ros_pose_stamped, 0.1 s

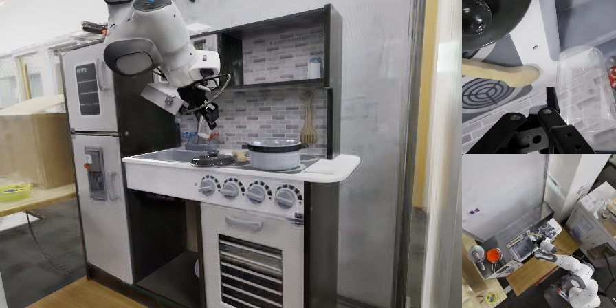R 742 36 108, 69 21 -70, 10 92 38, 47. Camera 114 -472 145, 81 56 -16, 56 -83 -4
pose: {position: {x: 0.7423, y: 0.0360, z: 0.1085}, orientation: {x: 0.120, y: 0.913, z: 0.161, w: 0.355}}
gripper: {position: 0.0466}

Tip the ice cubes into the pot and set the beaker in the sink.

pose: {position: {x: 0.7461, y: 0.0820, z: 0.1029}, orientation: {x: 0.002, y: 0.923, z: 0.050, w: 0.381}}
gripper: {position: 0.0063}
